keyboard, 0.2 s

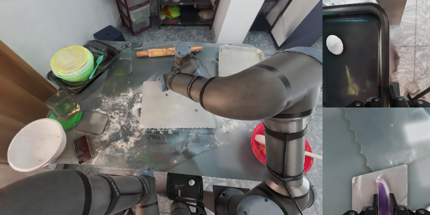R 101 753 644, 7 95 29, 96 1 -28, 19. L 42 818 -74, 2 98 17, -9 17 -98, 12. Camera 773, -4 88 47, 100 5 0

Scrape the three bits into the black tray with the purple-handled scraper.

R> a1 s11 x19 L> x12
